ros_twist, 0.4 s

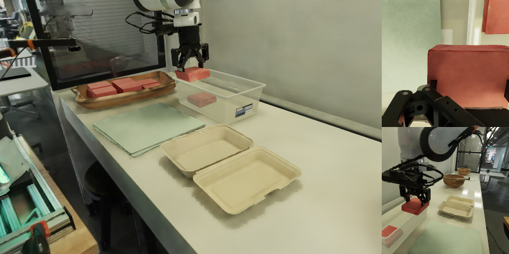R 632 5 158, 1 -4 -100, 99 -11 1, 78. Camera 25 -689 409, 58 68 -45, 75 -66 -5

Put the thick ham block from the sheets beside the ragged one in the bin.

twist: {linear: {x: 0.106, y: -0.028, z: 0.003}, angular: {x: 0.00, y: 0.00, z: -0.01}}
gripper: {position: 0.038}
